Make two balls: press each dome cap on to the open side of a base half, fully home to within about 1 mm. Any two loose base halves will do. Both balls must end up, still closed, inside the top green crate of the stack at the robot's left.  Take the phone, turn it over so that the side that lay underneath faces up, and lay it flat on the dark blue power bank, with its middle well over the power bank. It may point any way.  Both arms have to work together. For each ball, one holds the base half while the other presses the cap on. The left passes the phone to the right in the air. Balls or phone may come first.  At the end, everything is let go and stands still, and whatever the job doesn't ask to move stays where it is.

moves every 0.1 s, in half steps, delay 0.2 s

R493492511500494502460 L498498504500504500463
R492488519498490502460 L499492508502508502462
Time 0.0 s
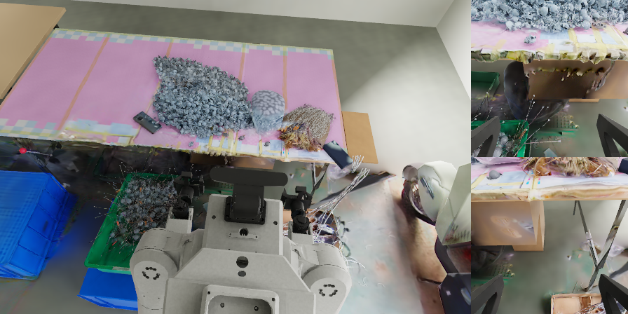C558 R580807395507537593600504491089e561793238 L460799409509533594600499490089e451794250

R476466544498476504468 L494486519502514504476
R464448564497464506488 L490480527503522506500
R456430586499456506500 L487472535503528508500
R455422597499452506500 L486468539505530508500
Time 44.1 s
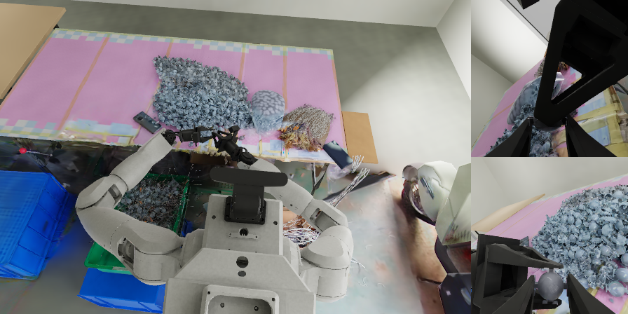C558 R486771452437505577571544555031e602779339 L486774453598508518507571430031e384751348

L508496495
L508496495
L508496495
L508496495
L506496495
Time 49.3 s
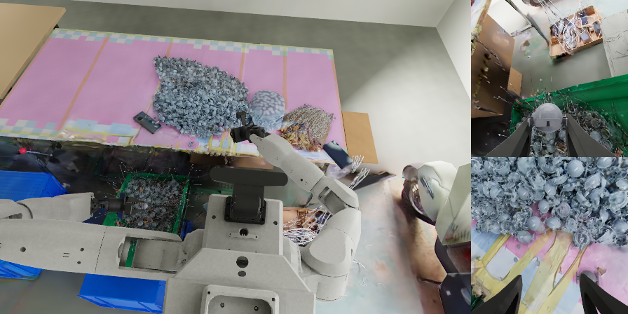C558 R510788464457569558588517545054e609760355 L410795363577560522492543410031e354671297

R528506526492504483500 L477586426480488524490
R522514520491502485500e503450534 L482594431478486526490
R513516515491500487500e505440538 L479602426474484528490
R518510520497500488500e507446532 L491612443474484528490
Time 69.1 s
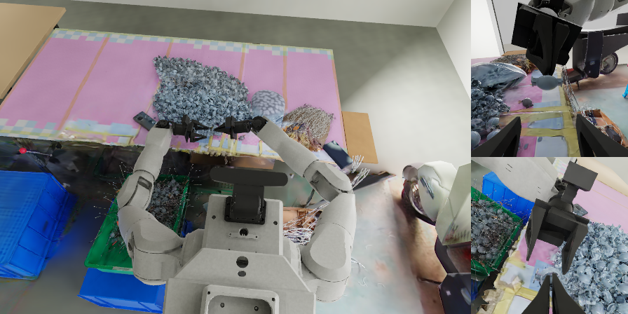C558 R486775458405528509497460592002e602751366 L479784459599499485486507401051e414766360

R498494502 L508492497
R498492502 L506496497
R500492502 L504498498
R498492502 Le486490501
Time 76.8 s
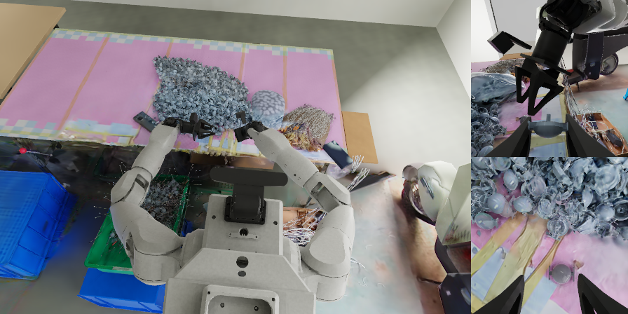C558 R518796470472582551590504543050e603760359 L486777458599500486486508401031e409762361

R500524496e519470514
R502516498e524460520
R513498507
R516474523
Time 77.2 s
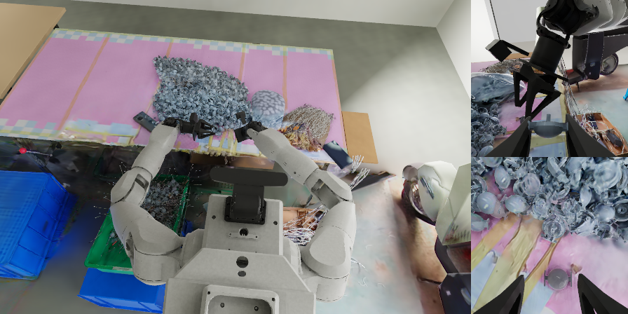C558 R516803467471583548589505545050e604757361 L486777458599500486486508401031e409762361

R509488511e505484510
Re503488506
hold
R504498502
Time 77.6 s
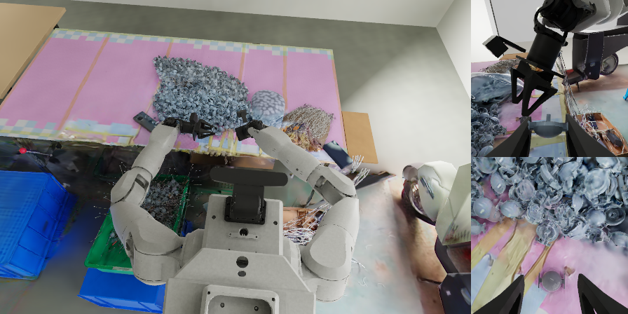C558 R518798471472581551590504544050e606753363 L486777458599500486486508401031e409762361

hold
hold
hold
hold
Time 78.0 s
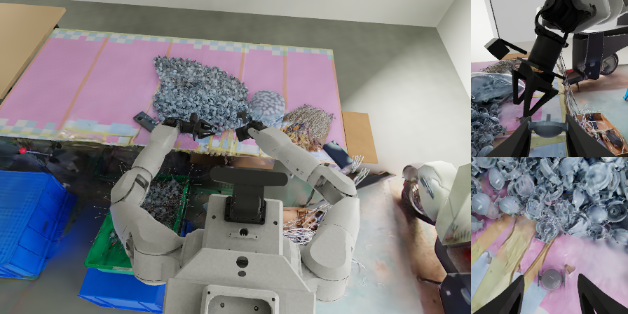C558 R518798471472581551590504543050e606753363 L486777458599500486486508401031e409762361

hold
R498508500498502500500
R498514502
R498522502e501480512
R494528501498502500500e503476516
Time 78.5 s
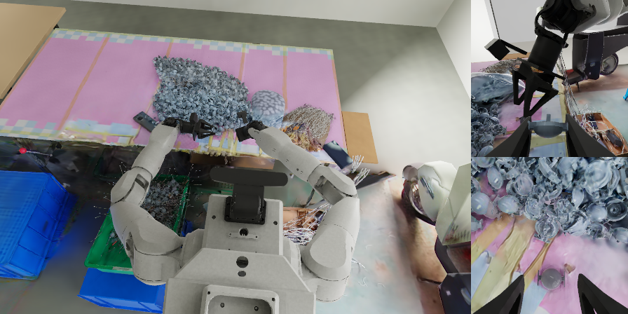C558 R519799471472581551590504542050e607753363 L486777458599500486486508401031e409762361

R498518502
R503500514
R499502508
R498510502e503478512
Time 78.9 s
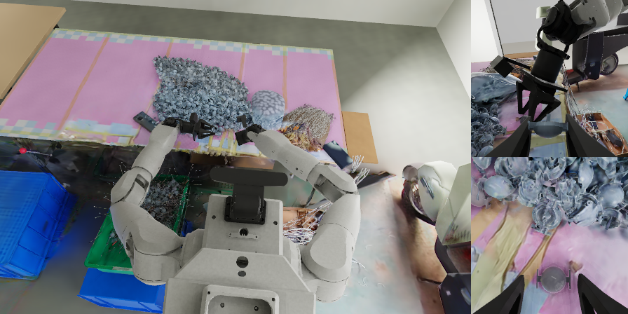C558 R519805470473583549591505541050e607750364 L486777458599500486486508401031e409762361

R496510500e505472516
R498500504
R501498506
hold
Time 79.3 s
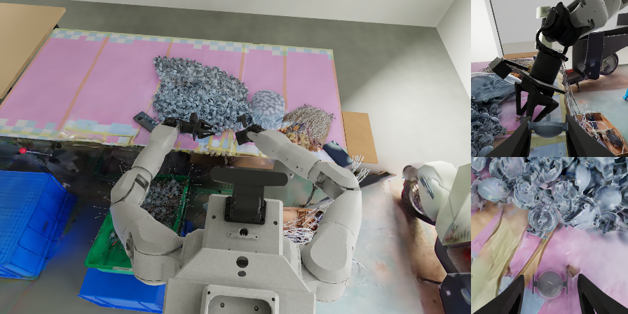C558 R519806471473582551591504541050e608747366 L486777458599500486486508401031e409762361

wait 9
R500502498
R500504498
R500504498
R500506500e505480510
R500504500502498500460e505480510
R502506498500498498460
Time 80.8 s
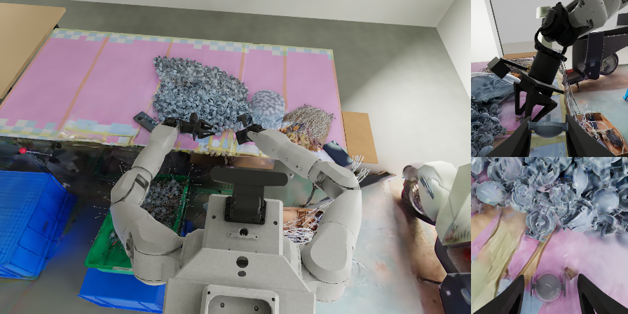C558 R519806471473582551591505541050e608746367 L486777458599500486486508401031e409762361

R506504497500500498464
R504504498500502500470
R504502500500502500470
R502504498500500498470
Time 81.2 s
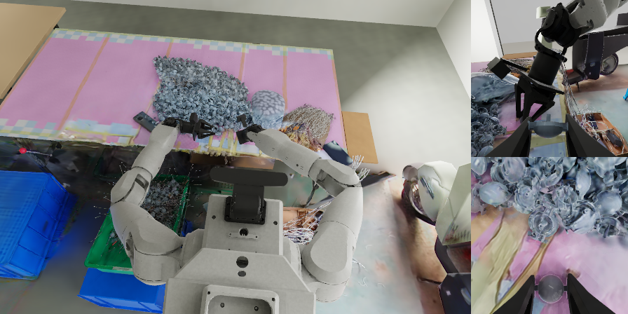C558 R518806472473582551591504542031e608744368 L486777458599500486486508401031e409762361

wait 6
R500498500
R498492500
R498480498500500502490
R498468498501502506490
R492444497502506518490e524480498
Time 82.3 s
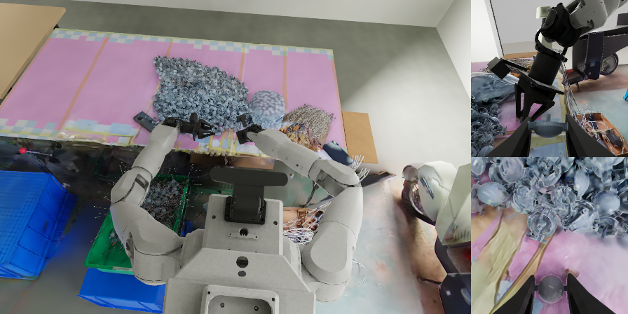C558 R518806471473582551591504542031e609744367 L486777458599500486486508401031e409762361

R494430501503510528490e533482491
R490412501506514540490
R486404497507518550490
R474412484503520556490
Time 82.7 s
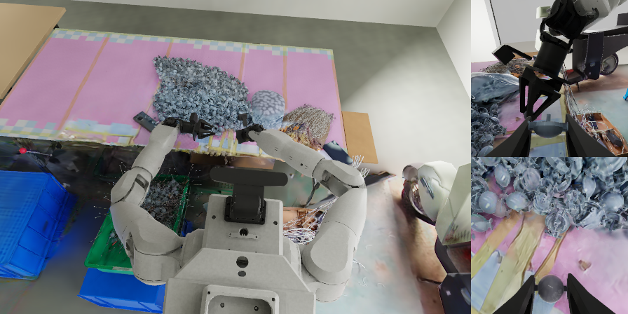C558 R516798469464578552591517538031e612743366 L486777458599500486486508401031e409762361

R469434471499522554490
R456448462497524553490e502564456
R446446457495526551490e486572457
R434450454493526553490
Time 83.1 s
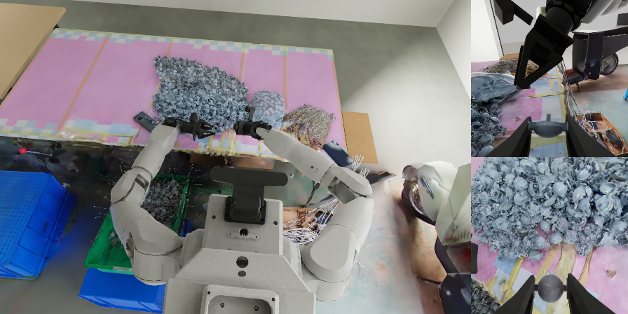C558 R511780467448559561584549524031e617748359 L486777458599500486486508401031e409762361

R423458451492522549490
R434476464493518535490
R444484477494514527490
R459492494499506516490
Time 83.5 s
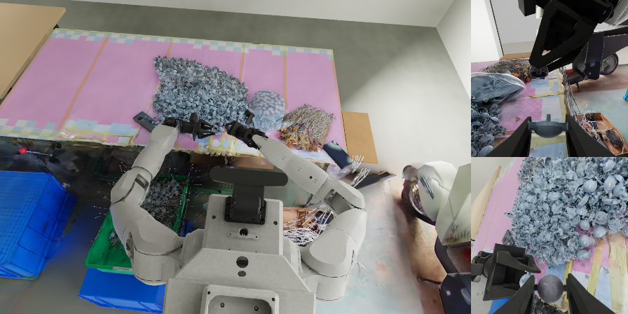C558 R498771459442543570564576506031e613761353 L486777458599500486486508401031e409762361

R470498503501502506490e470522499
R482500506e476514500
R491502507
R492500505
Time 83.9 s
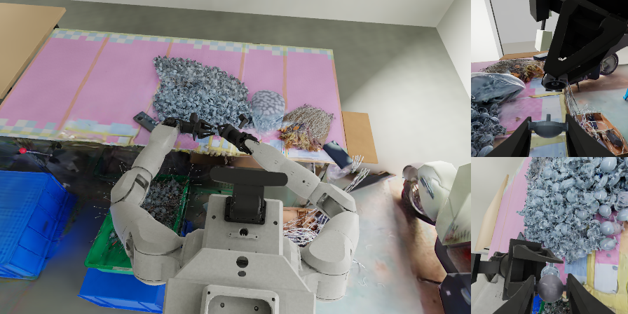C558 R492770458442539572559581503031e607765352 L486777458599500486486508401031e409762361

R497498506
R499494506
R500492504
R502494504
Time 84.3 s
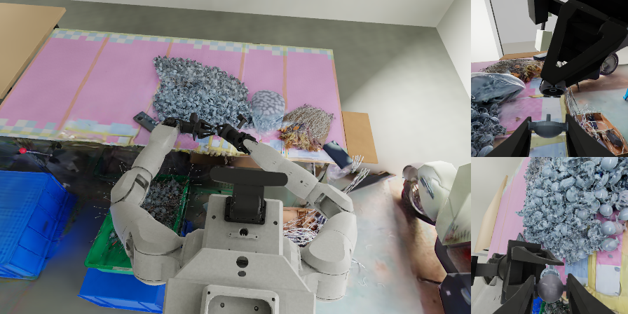C558 R491771458442540571559581503031e606766352 L486777458599500486486508401031e409762361

R503494506
R500494504
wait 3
R496502502
R492506505
R491506507498500500490
R491506507
R492506505496500500490
R492506503
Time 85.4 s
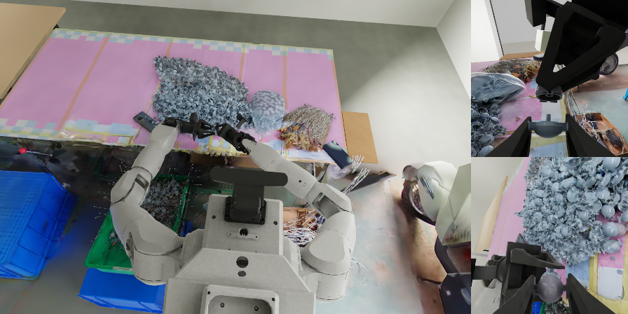C558 R489772459442539572559581503031e604767352 L486777458599500486486508401031e409762361

R494506503
R496502502
hold
hold
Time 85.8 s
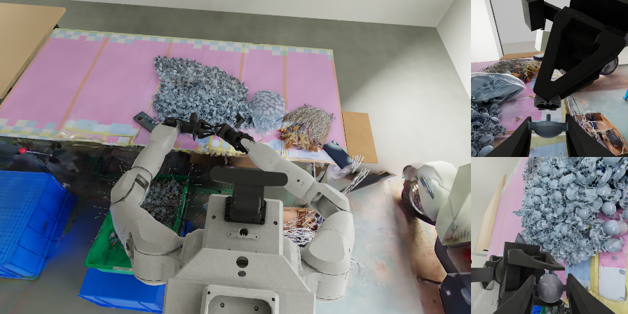C558 R488773460442540571559581502031e603767353 L486777458599500486486508401031e409762361

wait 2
R496502500
R492504501
R490504501
R492504501
R496502502
R498500502
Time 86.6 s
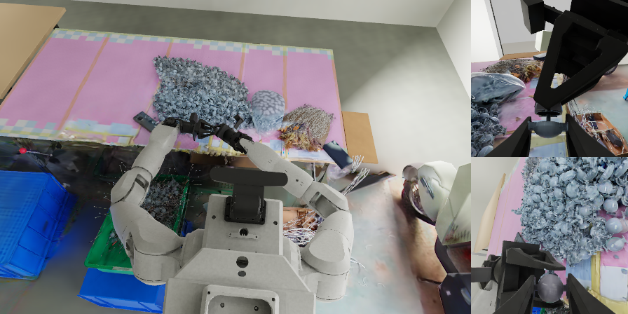C558 R487774460442541570559581501031e601767353 L486777458599500486486508401031e409762361

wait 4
R496502500
R492504501
R488508503
R486510503
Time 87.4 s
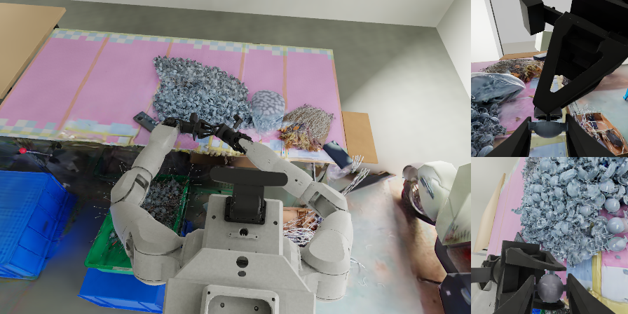C558 R486775460442541571559581502031e601767354 L486777458599500486486508401031e409762361

R482512502
R480514500
R488510499 L504498498
R494508499 L506496497
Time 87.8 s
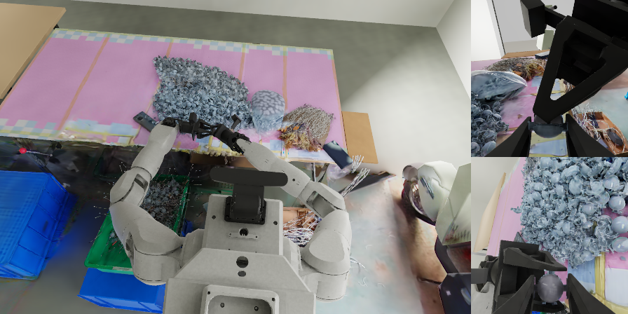C558 R483776461442541571559581502031e599768354 L485778459599501487487508401031e408762361

R496506498 L506496495
R496506498 L506496495
R496506498 L506496495
R496506498 L506496495
R496506498 L506498495
R496506498 L506496495
R496506498 L506496495
R496506498 L506496495
R496506498 L506498495
R498506498 L506498495
R496506498 L506498495
R496506498498500500525 L506498495
R496506498498500500525 L504498496
R498506498500500500522 L504498496
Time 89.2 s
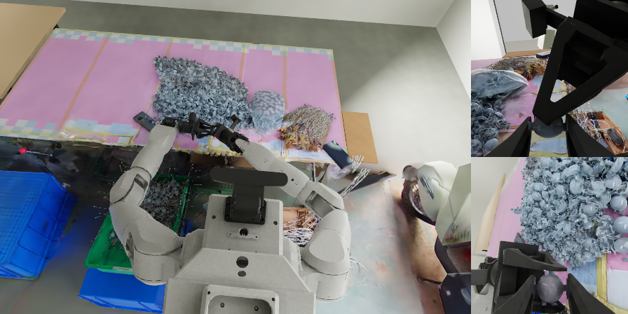C558 R483776461442540571559581502032e598768354 L485778459599501488488508401031e408762361

L493506511500494502490
L487508509
L489506507
L492504503
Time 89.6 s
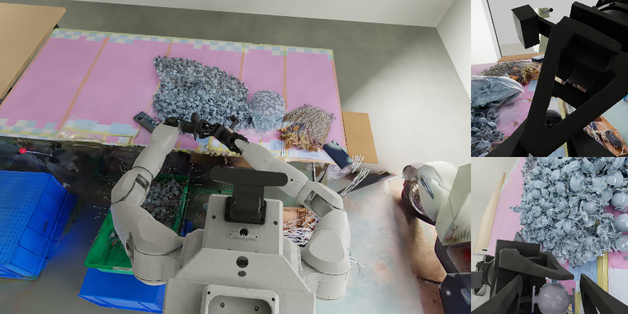C558 R482777461442541571559581502054e597768354 L488776458599500485485509402031e409762361

L494504503
hold
R502496498 L496502502
R506494497 L494504503
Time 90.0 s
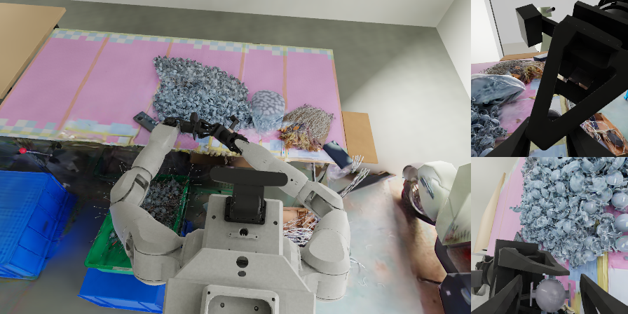C558 R482777461442541571559581502054e597768354 L487777458599500486486509401031e409762361

R514490497 L490508503
R522488496 L486512501
R528486493 L473514486
R529486491 L465514473498502502490
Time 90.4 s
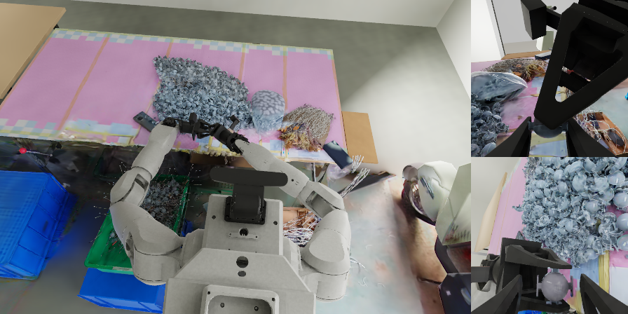C558 R483776460442540571558581502054e599768354 L485778459599500487487509401031e408762361

R527488485502500502536 L449514442499502506490
R524492482502500504536 L436516417497502508490e407486430
R522500478503500506522 L426514396497502510490e389476412
R522502478505502506500 L422514389497502514490
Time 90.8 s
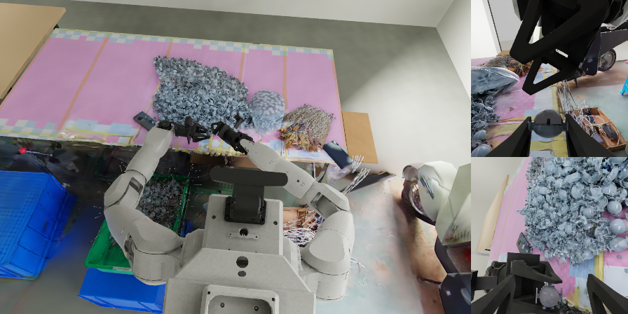C558 R488772459441539571558582504076e603767352 L479780452599503485485509402031e401761356

R522500478505502506500 L421512379497502514490e390460398
R522498478505500506500 L418512373497502512490e392448393
R524496480505500506500e519516468 L416514371497500514490e396434393
R524498480505502506500e519516468 L416516371497500516490e400420393
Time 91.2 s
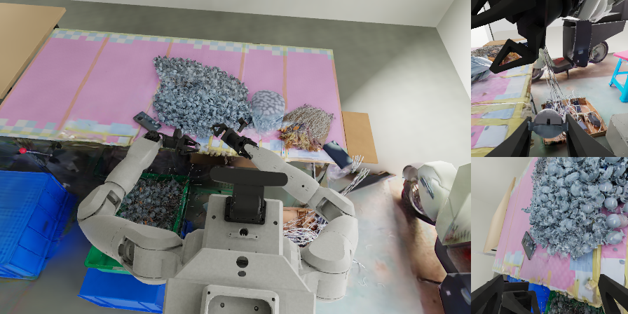C558 R491771454440534572554584506089e608769348 L466782434598510484483507402031e383756340

R520504476503500506500 L422512377497498516490e407410400
R512506483 L444506411499498512490e433428428
R515504485502502504500 L448506414499498512490e440420435
R509500491 L464504441499498508490
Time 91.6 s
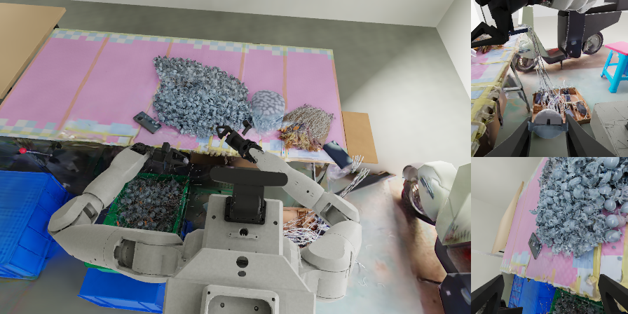C558 R495769450438529573551586509089e612771343 L453784413597518485484505401031e367744324

R510500483502500504500 L465506445499498508490
R511502491 L476502462499498506490
R515500487502500502500 L471500446499498508490
R511500493 L472504458499498508490
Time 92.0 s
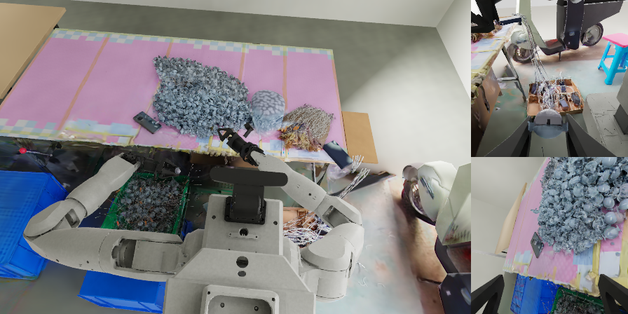C558 R496769448438526574549587511089e614772340 L447785402596523487485504401031e359731315

R515498487502500504500 L465506443499498510490
R511500491 L472506452499498506490
R515500487502502504500 L471504442499498508490
R511502493 L474504454499500508490
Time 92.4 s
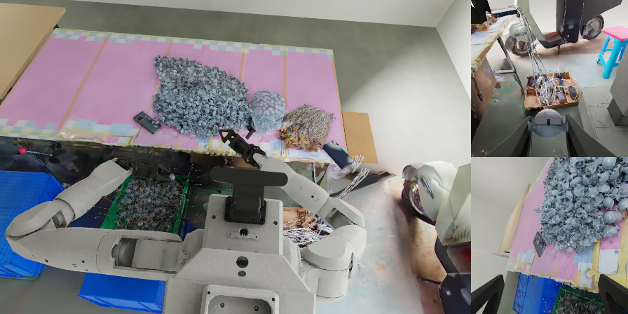C558 R498768446437524574547587512089e616772338 L441785396595528489487504401031e355721311

R513500485502500504500 L462506435499498512490
R516498482504500504500 L449506420501496514490
R522496478505500506500 L436508393500494518490e494338482
R524500478505502506500e517510466 L422512377498494524490e505324486
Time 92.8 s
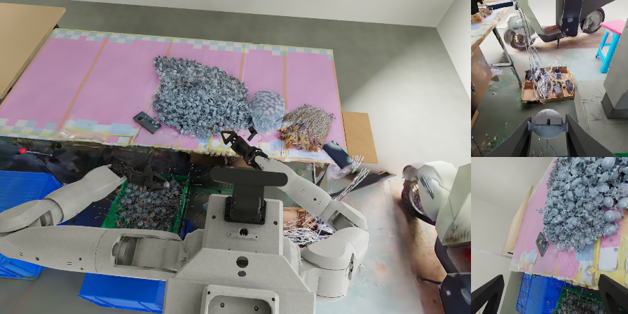C558 R500767444437521574545588514089e618772335 L436786387594532491489504401031e352707308

R522500478505502506500e515510466 L420522369499492530490e513328485
R520502476505500506500 L414532355497490536490e520338482
R520502476503500506500 L418556355498490540490e520370480
R522500478502502504500 L425574360498488542490e516406482
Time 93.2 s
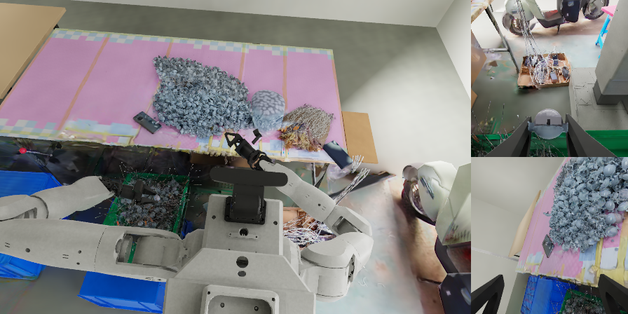C558 R504765440436514576541590517089e621773330 L426789371590543495493503400031e352686305

R522498478505502506500 L438588373497490538490e509450487
R522496478505500506500 L457588404497492532490
R522500478505500506500 L475590426499492530490
R522500478505500506500 L477594424497494532490
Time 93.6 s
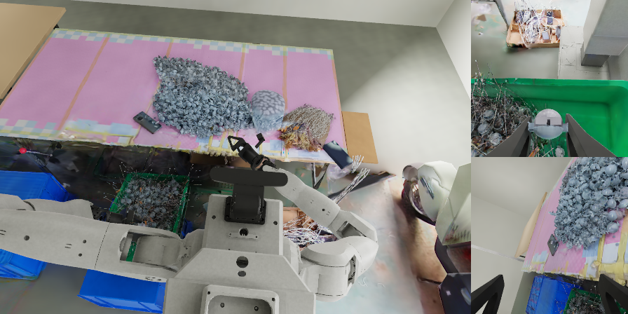C558 R507764434435509576537591521089e626773324 L411807345573568502501502400031e354671302

R522500478505502506500 L484602431495494535490
R522500478504502504500 L489610447495496535490
R522498478504500504500 L501618468495496535490
R522496478505500506500e513504467 L508624477493496537490
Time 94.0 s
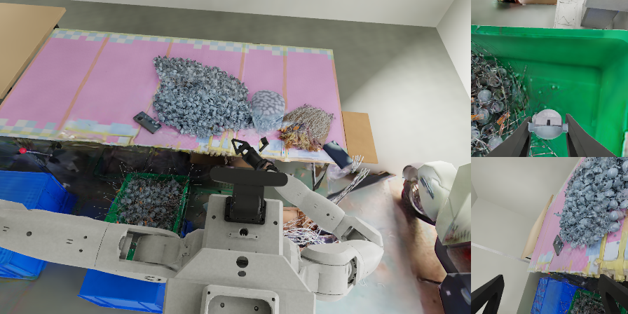C558 R511764431435504576533591523089e629773320 L405824334555583504505501400031e353677302

R517500488e506506475 L511580489496498520490
R510506483500500504500 L516572495499498514490
R512504479502500504500 L502588496498498522490
R516500478502500504500 L498590498498498520490
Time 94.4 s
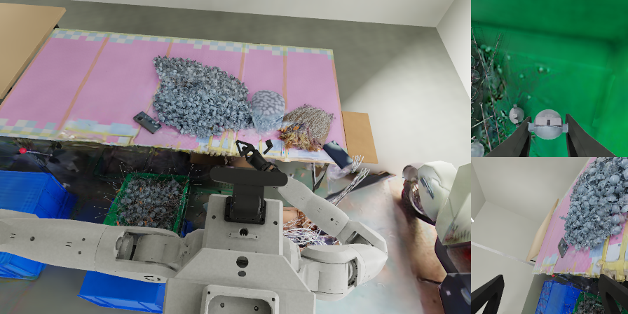C558 R514762428435499576530592526089e631773315 L406844329537593502507499400031e351695301

R519502484502502504500 L519570492499500508490
R515498491 L516540495
R509500491 L500524500
R506502495 L498510500
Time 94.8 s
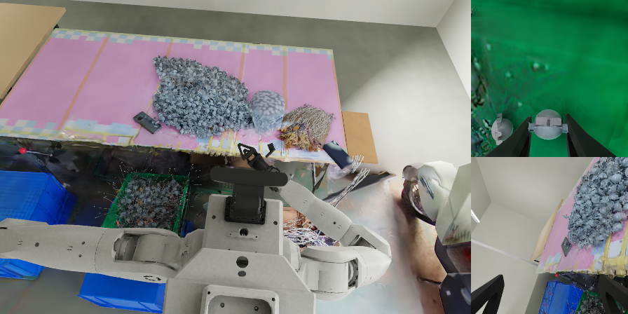C558 R517762424435496576527592529089e633773311 L406860329527596502508500400031e352709300

L500504500
hold
hold
L502502500500500500526
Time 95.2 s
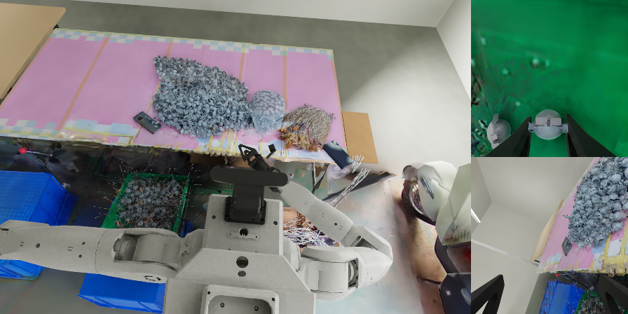C558 R517762423435496576528592528089e634772310 L405861329526597502508500400031e352710300

L502500500500500500526
L502500498500500500523
L500500500500500500506
hold
hold
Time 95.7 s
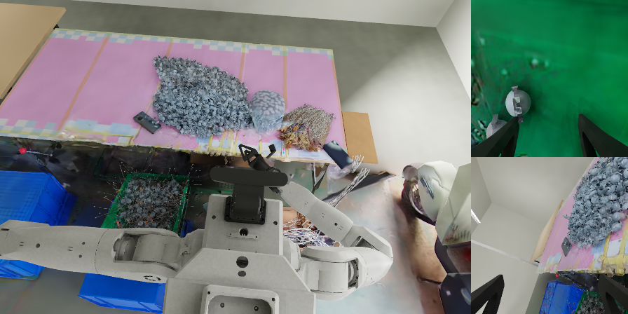C558 R517762423436496576528592528089e634772310 L405861329526597502508500400055e352710300

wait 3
L500496500
L500490500
L500474500500498498500
L500460502
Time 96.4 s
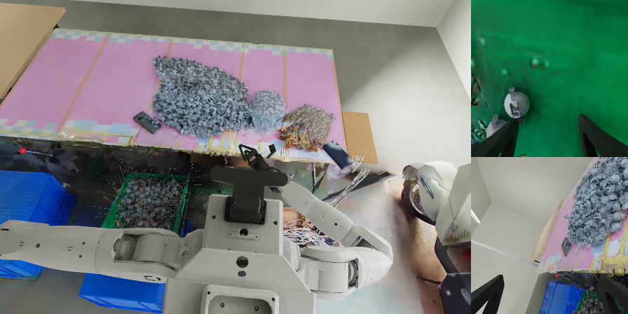C558 R517762423436496576528592528089e634772310 L406860329526597502508500400055e352709300

L494428505501488492500
L495404509505480484500
L493390509506476479500
L486418501503482488500
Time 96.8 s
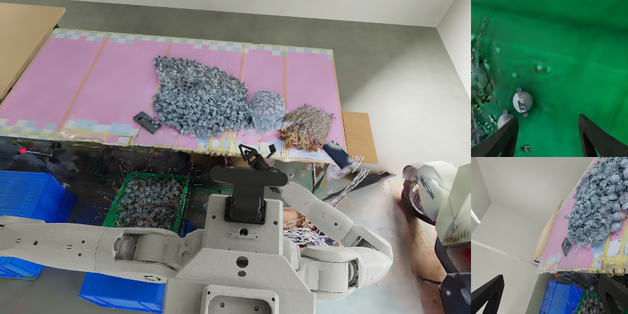C558 R517762423436496576528592528089e634772310 L408848330534594506515501401055e351699301

L490416505503482486500
L497432508505484486500
L500412520507478483500
L490438525505482491500
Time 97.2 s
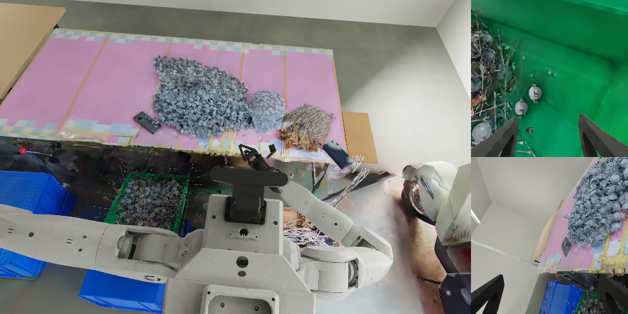C558 R517762423436496576528592528089e634772310 L407834330542590511526499404055e352683302

L497416534507476485500
L496440524505484489500
L503422550507476489535e521432506
L499404578509468489535e526420502
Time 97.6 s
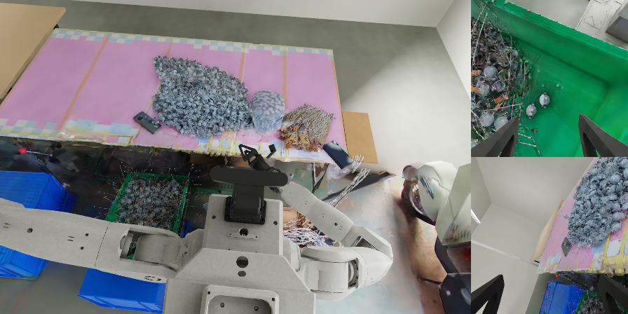C558 R517762423436496576528592528089e634772310 L407820335549585521540499408055e355670302

L507386602511462485522
L501390602509464489505
L502408614509464491500
L502424614509466493500
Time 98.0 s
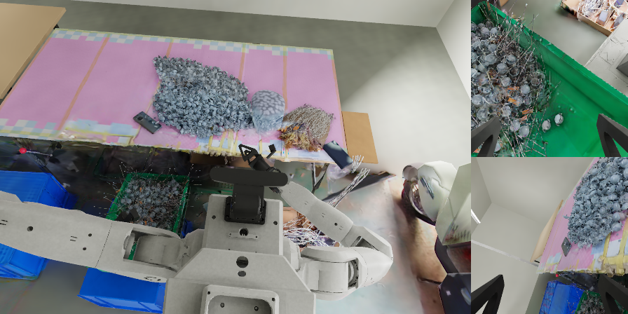C558 R517762423436496576528592528089e634772310 L408799353549578538563499422089e359656301

L500452612504466496500
L500470614502466498500
L501482616500468500500
L498492615500466500500
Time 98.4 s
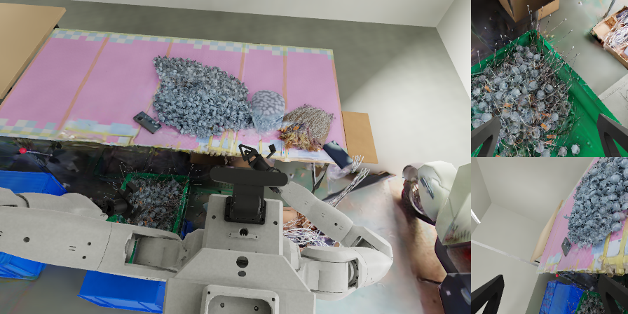C558 R517762423436496576528592528089e634772310 L409787376540575552579499439089e360654299

L499492617500466500500
L499494617500466498500
L501492616500466498500
L500494610500468498500
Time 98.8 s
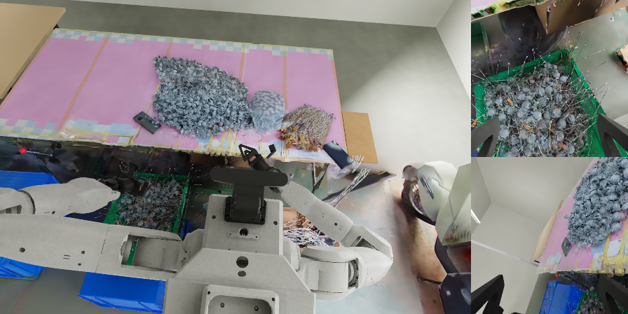C558 R517762423436496576528592528089e634772310 L408786397528576559590500457089e356664301

L504498568500480498500
L503502560498482498500
L498502544496484498500
L498494566502482498500
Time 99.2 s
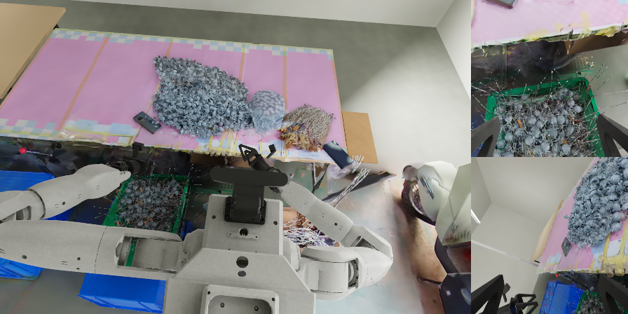C558 R517762423436496576528592528089e634772310 L407784416516576563597500475089e352682305

L499502552500484498500
L496502561500482498500
L495502555498482498500
L492502561500480498500
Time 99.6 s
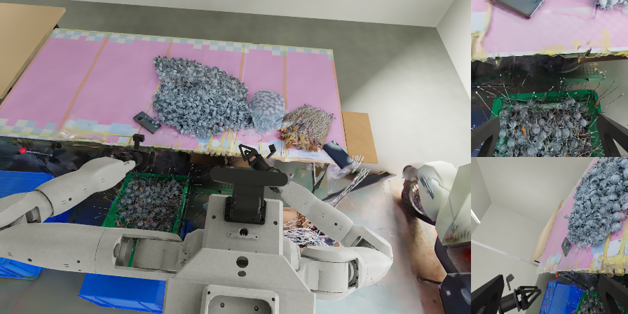C558 R517762423436496576528592528089e634772310 L406783427508577564599501486089e352695308

L495502559500480496500
L492504563500480496500
L491504559500480496500
L482504584500472496500
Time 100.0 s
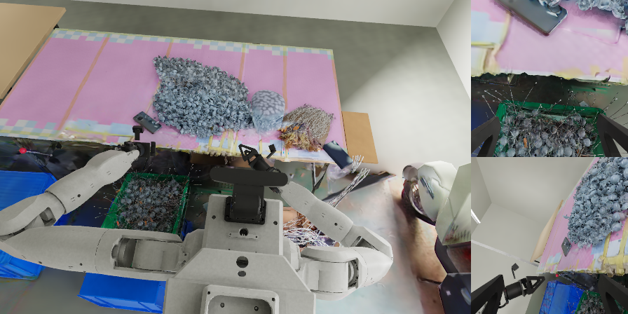C558 R517762423436496576528592528089e634772310 L403784438499577564600501500089e354711312

L474506609498464496500
L468506633498456496500e588652600
L466506650498450496500e608646625
L463508666498446496500e626630649
